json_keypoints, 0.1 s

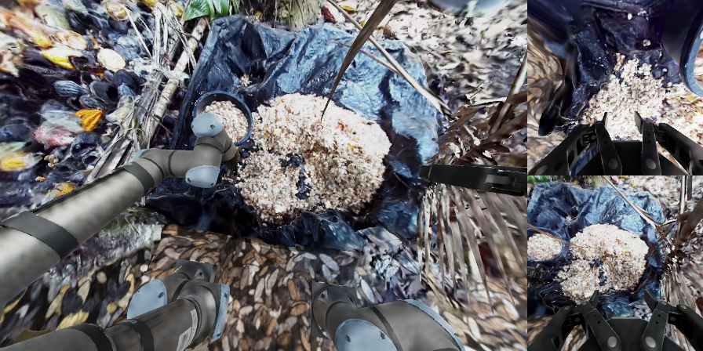R 370 -340 534, 50 1 -87, -2 -100 -3, 88. L 482 147 186, 2 -7 -100, 99 -11 3, 55. Camera 228 -40 803, 36 11 -93, 13 -99 -7
{"right": {"points": [310.2, -341.5, 637.9, 370.6, -286.1, 535.1, 368.8, -393.5, 532.4]}, "left": {"points": [479.5, 156.0, 305.9, 519.5, 143.3, 187.3, 444.6, 151.2, 185.2]}}

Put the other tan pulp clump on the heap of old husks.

{"right": {"points": [310.2, -341.5, 637.9, 370.6, -286.0, 535.1, 368.8, -393.6, 532.4]}, "left": {"points": [526.3, 116.3, 269.7, 566.5, 103.6, 151.2, 491.5, 111.8, 148.9]}}
